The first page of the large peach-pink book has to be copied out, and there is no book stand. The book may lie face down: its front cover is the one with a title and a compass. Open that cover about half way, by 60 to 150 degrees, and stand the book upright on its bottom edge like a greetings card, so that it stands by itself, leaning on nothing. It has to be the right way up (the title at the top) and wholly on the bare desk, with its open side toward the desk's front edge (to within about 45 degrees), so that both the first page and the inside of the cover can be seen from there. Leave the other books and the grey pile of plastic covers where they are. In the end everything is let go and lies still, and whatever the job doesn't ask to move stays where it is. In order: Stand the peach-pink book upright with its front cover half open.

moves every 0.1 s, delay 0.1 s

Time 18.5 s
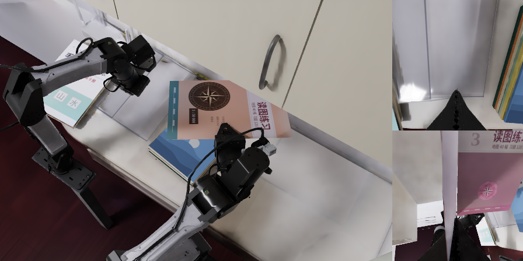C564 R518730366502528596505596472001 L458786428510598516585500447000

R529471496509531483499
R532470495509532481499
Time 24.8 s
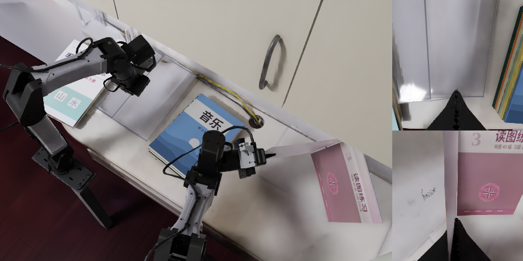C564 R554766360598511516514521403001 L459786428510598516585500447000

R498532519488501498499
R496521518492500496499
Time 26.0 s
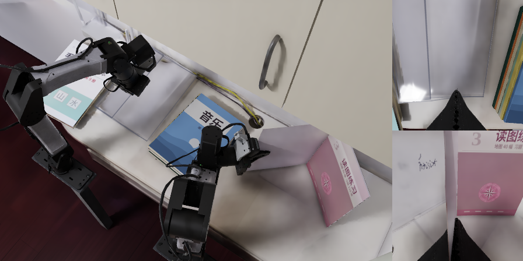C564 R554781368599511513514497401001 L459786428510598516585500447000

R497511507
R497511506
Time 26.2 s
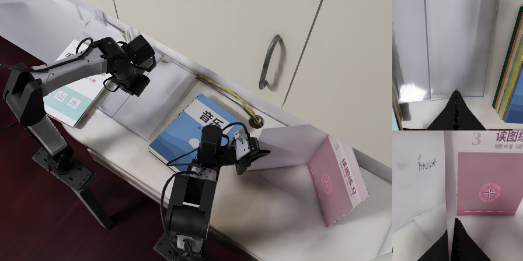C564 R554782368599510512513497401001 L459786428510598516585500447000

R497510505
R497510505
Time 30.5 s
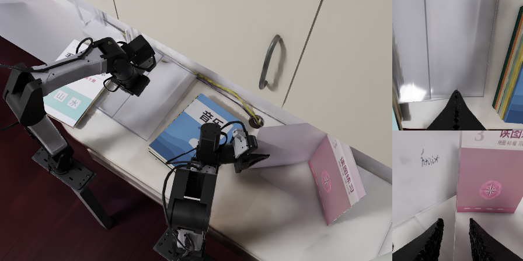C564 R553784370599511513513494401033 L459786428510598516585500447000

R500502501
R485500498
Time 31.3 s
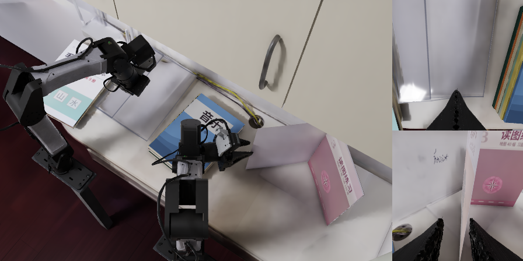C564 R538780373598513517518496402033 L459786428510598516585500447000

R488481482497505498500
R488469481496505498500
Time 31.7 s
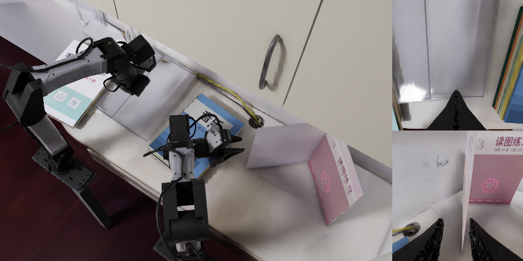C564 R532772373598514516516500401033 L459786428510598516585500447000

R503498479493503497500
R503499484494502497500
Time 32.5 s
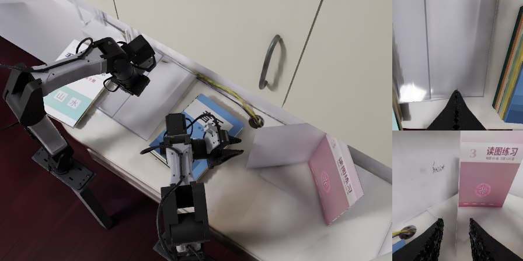C564 R533771368598512513513495401033 L459786428510598516585500447000

R501502499
R500502500
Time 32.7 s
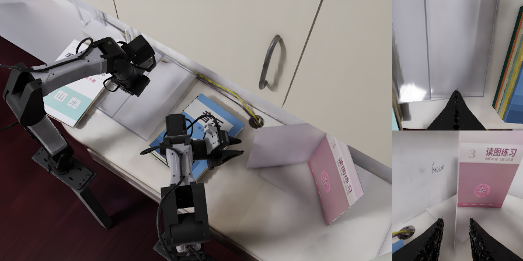C564 R533771368599511513513495401033 L459786428510598516585500447000

hold
hold
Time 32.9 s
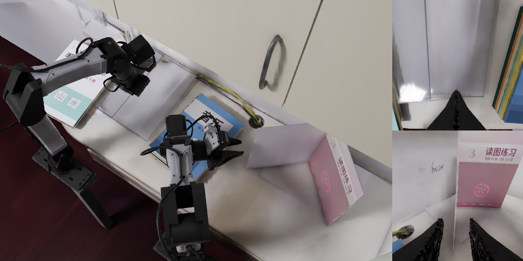C564 R533771368599511513513494401033 L459786428510598516585500447000

hold
hold
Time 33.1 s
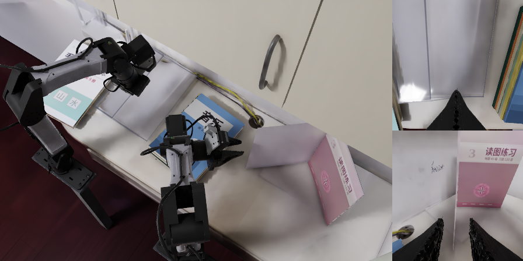C564 R533771368599511513513494401033 L459786428510598516585500447000

hold
hold
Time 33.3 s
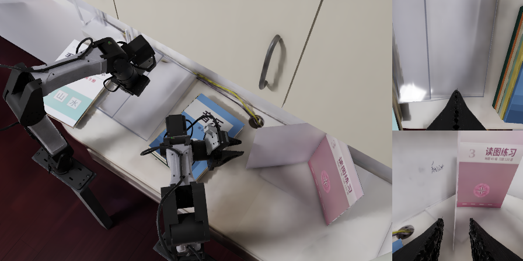C564 R533771368599511513513494401033 L459786428510598516585500447000

hold
hold
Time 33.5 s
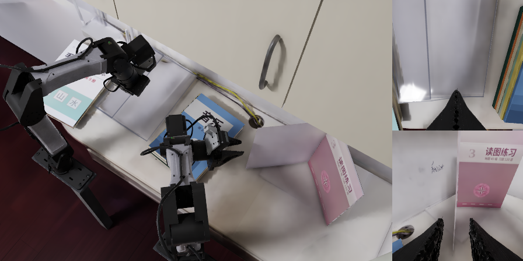C564 R533771368599511513513494401033 L459786428510598516585500447000

hold
hold
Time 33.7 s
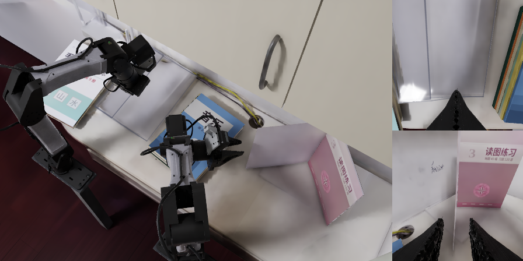C564 R533771368599511513513494401033 L459786428510598516585500447000

hold
hold
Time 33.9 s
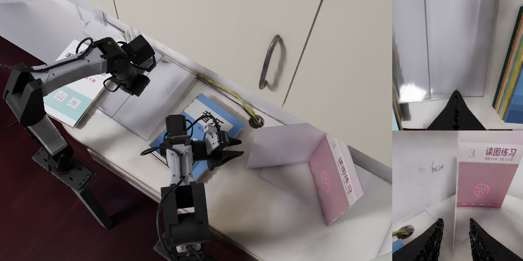C564 R533771368599511513513494401033 L459786428510598516585500447000

hold
hold
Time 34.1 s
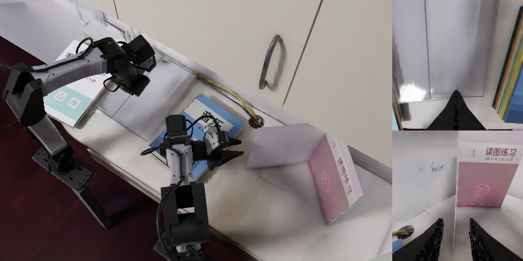C564 R533771368599511513513494401033 L459786428510598516585500447000

done
